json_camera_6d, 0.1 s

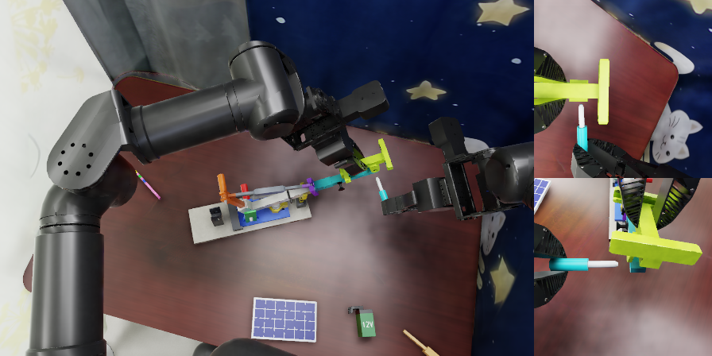R 249 60 846, -47 25 84, 87 -3 50, 13. L 185 -30 850, 57 33 75, 15 86 -50, 16. Camera 969, 0 -36 -93
{"right": {"position": [0.249, 0.060, 0.846], "rotation": [-0.154, -0.967, 0.203, 0.867, -0.034, 0.498], "gripper": 0.013}, "left": {"position": [0.185, -0.030, 0.850], "rotation": [0.806, -0.396, -0.440, 0.150, 0.855, -0.496], "gripper": 0.016}}

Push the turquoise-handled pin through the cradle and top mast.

{"right": {"position": [0.249, 0.060, 0.846], "rotation": [-0.154, -0.967, 0.202, 0.866, -0.034, 0.498], "gripper": 0.000}, "left": {"position": [0.185, -0.025, 0.849], "rotation": [0.809, -0.376, -0.451, 0.177, 0.888, -0.424], "gripper": 0.000}}
